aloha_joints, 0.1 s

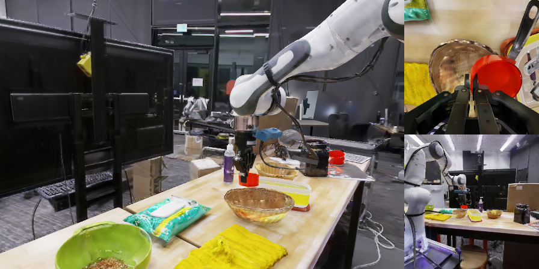R joints -1 9 1 -119 4 124 -20, 555 8 121, -6 2 -100, 28 -96 -4, 5. Camera -21 611 420, 80 -58 -18, -58 -81 3
[-0.017, 0.159, 0.024, -2.072, 0.062, 2.159, -0.350, 0.05]

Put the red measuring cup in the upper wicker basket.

[-0.027, -0.017, 0.029, -2.285, 0.038, 2.228, -0.605, 0.00]
